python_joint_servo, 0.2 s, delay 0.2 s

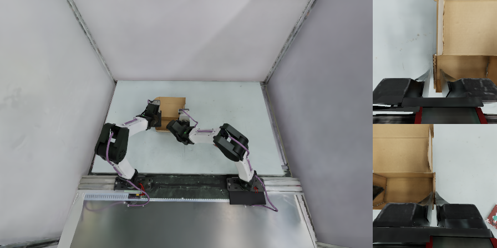R joints 57 118 73 -6 48 42, 346 31 57, 86 -4 -51, -4 -100 1, 8. L joints -18 97 52 -8 -10 -13, 372 208 45, 62 -1 -78, -3 -100 -1, 26. Camera -179 2 985, 50 2 -87, 1 -100 -1
right.servo_j([0.999, 2.059, 1.281, -0.106, 0.839, 0.725])
right.gripper.move(0.008)
left.servo_j([-0.320, 1.695, 0.901, -0.137, -0.180, -0.225])
left.gripper.move(0.026)

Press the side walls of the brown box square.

right.servo_j([0.999, 2.059, 1.281, -0.103, 0.839, 0.725])
right.gripper.move(0.000)
left.servo_j([-0.320, 1.597, 0.977, -0.333, -0.147, -0.223])
